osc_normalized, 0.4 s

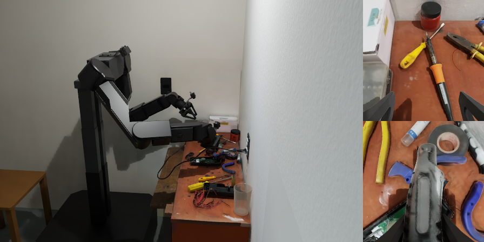R 562 -139 80, 27 47 -84, 86 -50 0, 36. L 445 200 138, 77 -2 -63, -1 -100 1, 70. Camera 560 -1706 802, -10 93 -34, 99 10 0

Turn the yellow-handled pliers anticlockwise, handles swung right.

[-0.014, 0.052, 0.001, -0.003, -0.003, -0.016, 1.00, 0.001, 0.000, 0.000, 0.000, 0.000, 0.000, -0.40]
